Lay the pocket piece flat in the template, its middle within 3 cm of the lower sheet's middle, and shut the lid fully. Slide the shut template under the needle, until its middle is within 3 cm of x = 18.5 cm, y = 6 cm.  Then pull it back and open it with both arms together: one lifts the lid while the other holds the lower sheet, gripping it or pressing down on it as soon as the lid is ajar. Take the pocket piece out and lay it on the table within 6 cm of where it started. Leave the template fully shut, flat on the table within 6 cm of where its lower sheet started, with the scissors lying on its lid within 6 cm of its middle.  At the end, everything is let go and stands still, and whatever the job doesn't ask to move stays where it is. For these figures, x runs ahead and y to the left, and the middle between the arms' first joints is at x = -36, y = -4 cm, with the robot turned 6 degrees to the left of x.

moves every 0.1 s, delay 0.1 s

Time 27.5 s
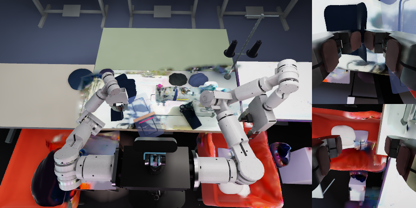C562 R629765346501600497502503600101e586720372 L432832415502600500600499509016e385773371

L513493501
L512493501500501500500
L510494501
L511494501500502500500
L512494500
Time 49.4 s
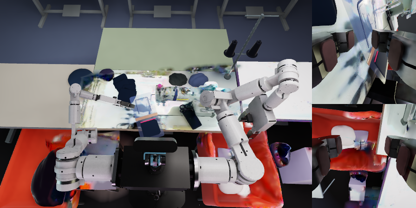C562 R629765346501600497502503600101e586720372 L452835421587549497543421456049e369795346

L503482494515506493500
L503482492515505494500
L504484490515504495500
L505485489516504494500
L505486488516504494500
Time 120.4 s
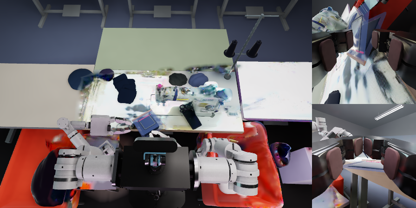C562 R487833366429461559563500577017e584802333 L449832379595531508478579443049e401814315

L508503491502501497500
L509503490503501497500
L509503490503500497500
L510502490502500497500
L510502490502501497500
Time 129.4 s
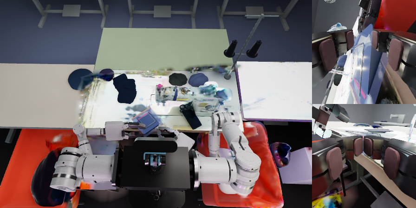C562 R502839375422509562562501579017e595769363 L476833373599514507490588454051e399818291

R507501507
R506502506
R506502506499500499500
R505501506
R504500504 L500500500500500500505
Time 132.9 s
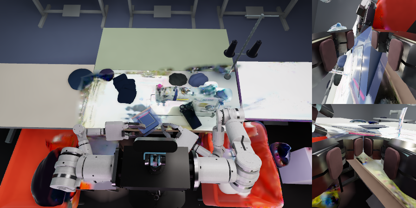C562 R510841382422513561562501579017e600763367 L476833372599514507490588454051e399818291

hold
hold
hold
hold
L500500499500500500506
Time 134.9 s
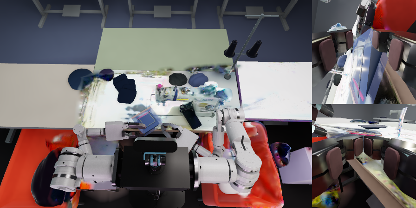C562 R510841382422513561562501579017e600763367 L476833372599514507490588454051e399818291

hold
hold
hold
hold
hold
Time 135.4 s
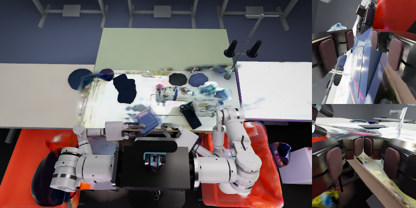C562 R510841382422513561562501579017e600763367 L476833372599514507490588454051e399818291

hold
hold
hold
hold
L500500500500500500505
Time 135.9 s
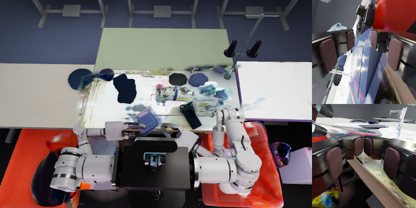C562 R510841382422513561562501579017e600763367 L476833372599514507490588454050e399818291

hold
hold
hold
hold
hold
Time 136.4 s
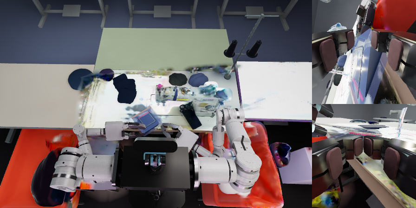C562 R510841382422513561562501579017e600763367 L476833372599514507490588454046e399818291

L500500500500500500505
hold
hold
hold
hold
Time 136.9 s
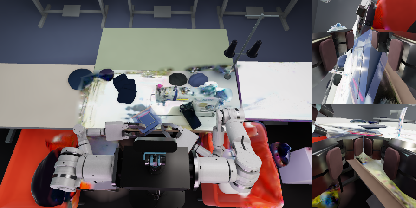C562 R510841382422513561562501579017e600763367 L476833372599514507490588454046e399818291

hold
hold
hold
hold
hold
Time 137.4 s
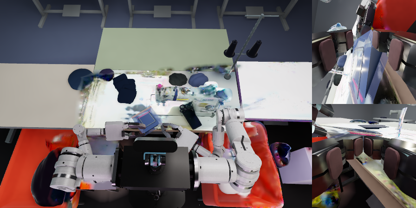C562 R510841382422513561562501579017e600763367 L476833372599514507490588454050e399818291

hold
R500500501
R499500502 L500500500500500500505
R499500502
R499500502
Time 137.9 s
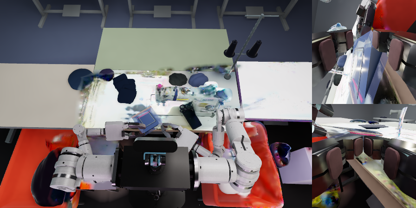C562 R510841382422513561562501579017e600763367 L476833372599514507490588454051e399818291

R498500502
R498500502
R498500502
R499500502 L500500500500500500505
R499500502
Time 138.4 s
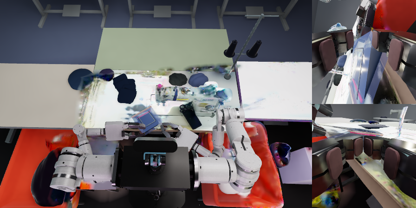C562 R509841383422513561562501579017e600762367 L476833372599514507490588454051e399818291

R499500502
R498500502
R498500502
R498500502 L500500500500500500505
R498500502 L500500500500501500505
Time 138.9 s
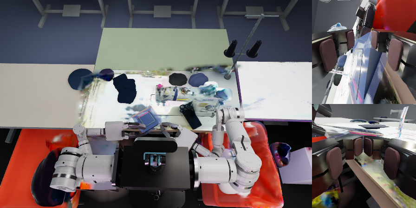C562 R508841384422513561561501579017e599762367 L476833372599514507490588454050e399818291

R499500502
R499500501
R498500501
R498500502
R499500503 L500500500500500500505
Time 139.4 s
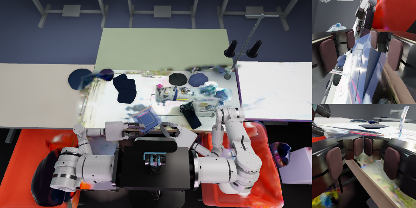C562 R508841384422513561561501579017e599761367 L475834372599514506490588454047e399818291

R499500502
R498500502
R498500502
R499500502
R499500502
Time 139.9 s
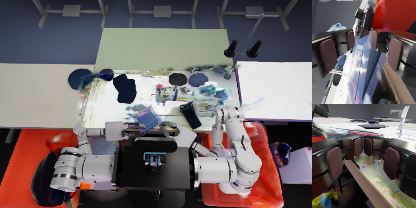C562 R507841385422513561561501579017e599761368 L476834372599514506490588454046e399818291

R498500502 L500500500500500500505
R498501502
hold
hold
R500501500
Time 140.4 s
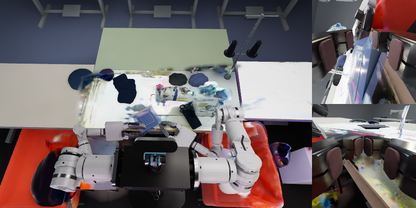C562 R507842386422513561561501579017e599761368 L476834372599514506490588454049e399818291

hold
R500502500
hold
R500502500
R500502500
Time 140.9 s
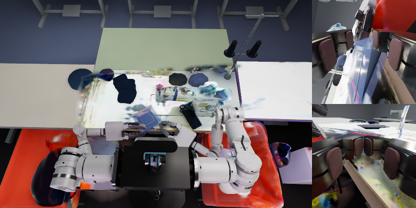C562 R507842387422513561561501579017e599761367 L475834372599514506490588454051e399818291

R500502500
R500502500
R500502500
R500502500 L500500500500500500505
R500502499
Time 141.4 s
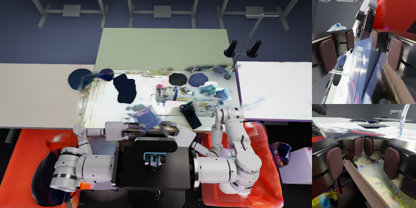C562 R507843387422513561561501579017e598761367 L475834372599514506490588454051e399818291

R500502499
R500502500
R500500500
R500500500
L500500500500500500505
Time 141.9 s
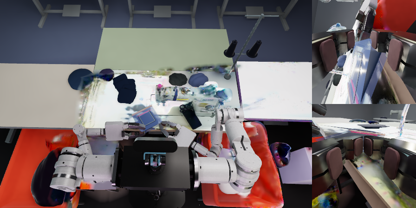C562 R507843387422513561561501579017e598762367 L475834372599514506490588454049e399818291

hold
hold
hold
hold
hold
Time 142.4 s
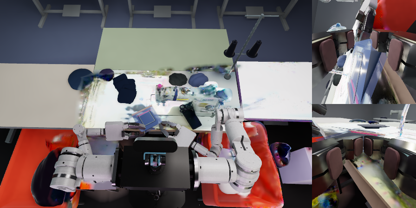C562 R507843387422513561561501579017e598762367 L475834372599514506490588454045e399818291

L500500500500500500506
hold
hold
hold
hold
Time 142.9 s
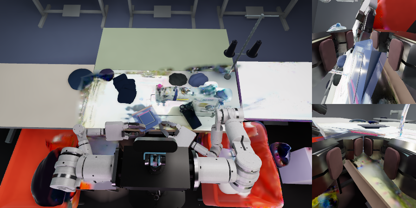C562 R507843387422513561562501579017e598762367 L475834372599514506490588454048e399818291

hold
L500500500500500500505
L500500500500500500505
hold
hold
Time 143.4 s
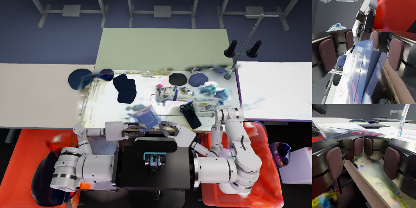C562 R506843387422513561562501579017e598762367 L475834372599514506490588454050e399818291

hold
hold
L500500500500500500505
hold
hold
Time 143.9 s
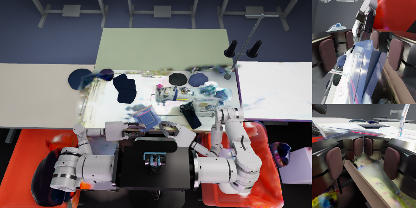C562 R506843387422513561562501579017e598762367 L476834372599514506490588454051e399818291

hold
hold
hold
L500500500500500500505
hold
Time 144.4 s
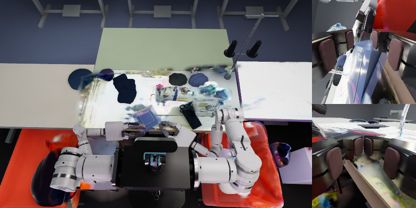C562 R506843387422513561562501579017e598762367 L476834372599514506490588454052e399818291

hold
hold
hold
L500500500500500500505
L500500500500500500505
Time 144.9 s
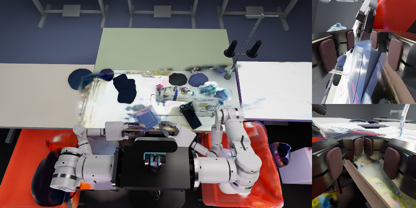C562 R506843387422513561562501579017e598762367 L476834372599514506490588454051e399818291

hold
hold
hold
hold
hold
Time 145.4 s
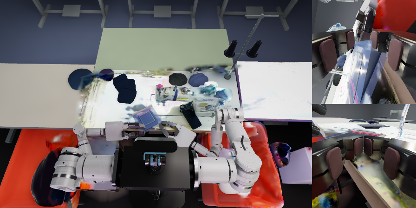C562 R506843387422513561562501579017e598762367 L476834372599514506490588454047e399818291

hold
hold
hold
hold
hold
